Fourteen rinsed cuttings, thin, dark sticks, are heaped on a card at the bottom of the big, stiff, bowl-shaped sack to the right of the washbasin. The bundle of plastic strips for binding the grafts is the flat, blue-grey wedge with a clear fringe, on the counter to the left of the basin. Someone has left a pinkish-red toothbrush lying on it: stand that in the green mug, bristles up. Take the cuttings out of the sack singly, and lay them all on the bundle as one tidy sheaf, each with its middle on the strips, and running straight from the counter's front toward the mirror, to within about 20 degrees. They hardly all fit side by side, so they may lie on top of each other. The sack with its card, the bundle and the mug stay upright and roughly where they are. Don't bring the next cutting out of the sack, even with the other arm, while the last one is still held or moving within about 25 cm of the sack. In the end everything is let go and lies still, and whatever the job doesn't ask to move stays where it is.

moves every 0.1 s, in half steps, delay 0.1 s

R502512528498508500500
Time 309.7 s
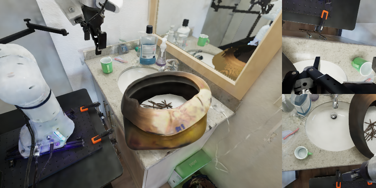C543 R454566384475595517440471575088e371499307

R503524555496518501500
R504530569494522501500
R502536581492524502491
R504538589493526504491
R504538591493528504494
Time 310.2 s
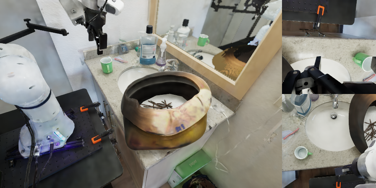C543 R455570392477596516447474581082e373496311

R505540595493530504496
R505538597493532504500
R505528583495526503500
R505526585495526503500
R506524591495528503500
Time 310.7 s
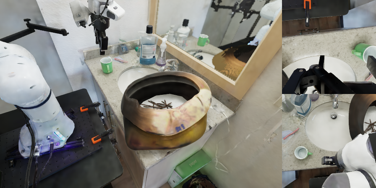C543 R456579407479597515462478590075e380490319

R505520583495524503500
R506524589495524505492
R507526595495528505492
R507522584495524505494
R506526589495526505495
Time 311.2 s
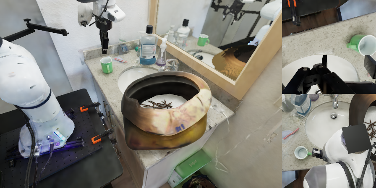C543 R456584420481597514476481595066e388486327

R505526595495528505495
R505522587495524505495
R506526591495526505500
R507528596495528505500
R509524584495526505500
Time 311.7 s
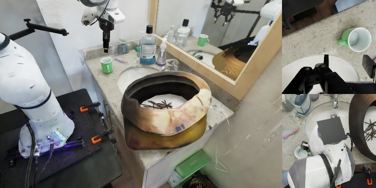C543 R457590433482598513491485598061e397483337

R510528588495526503491
R514530589493528504491
R516526578492524502494
R517528582492524502500
R518532588492526502500
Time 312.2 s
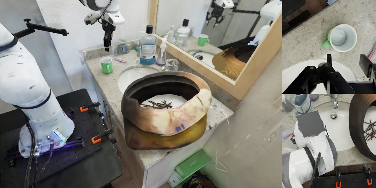C543 R456596447482598513507488599052e408483347

R518528580492524502500
R517530584492524502492
R516532591492526502492
R514528581494524501493
R512530587494524501494
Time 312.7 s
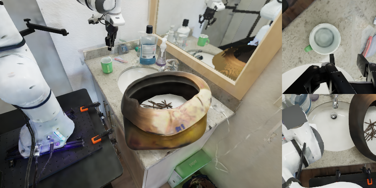C543 R458602460484598511522493597044e419485357

R511532592492526502494
R511532594492526502495
R509524576494520501500
R512522567496518501494
R514520558496516501494
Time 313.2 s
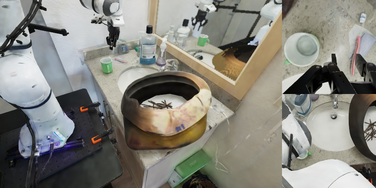C543 R458607473484598509535497594037e429490367

R513516554496516499500
R512514549496514499500
R513512542496512499500
R512510536496510499500
R512508530496508499500
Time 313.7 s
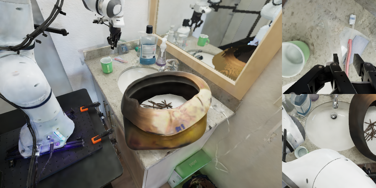C543 R459611481483598509542498591032e434494373

R512506528496508499500
R511504524496508499500
R511504524496508499500
R509502516495506497500
R508500511495504497500
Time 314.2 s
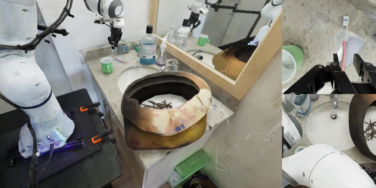C543 R459612485483598510546499589032e436496376

R507498507
R509496504
R509496504
R509496502
R507498503
